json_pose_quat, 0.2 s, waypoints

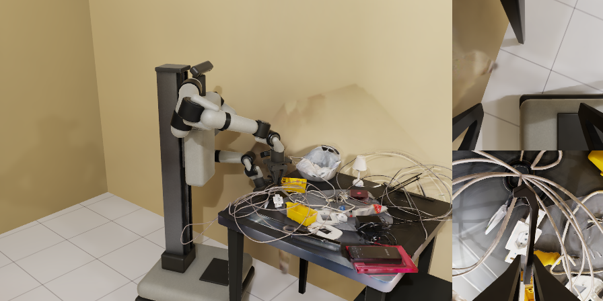R 438 -172 101, 3 -1 -100, 72 69 1, 11. L 311 201 -184, 43 0 -90, 0 -100 0, 89. Base. Camera 809 -1817 844, -32 88 -34, 94 34 0
{"right": {"position": [0.438, -0.172, 0.101], "rotation": [0.018, 0.393, 0.920, 0.000], "gripper": 0.011}, "left": {"position": [0.311, 0.201, -0.184], "rotation": [0.000, -0.975, 0.002, -0.223], "gripper": 0.089}, "base": [0.000, 0.000, 0.000]}

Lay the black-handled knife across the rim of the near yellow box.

{"right": {"position": [0.431, -0.147, 0.114], "rotation": [0.040, 0.350, 0.936, -0.010], "gripper": 0.000}}
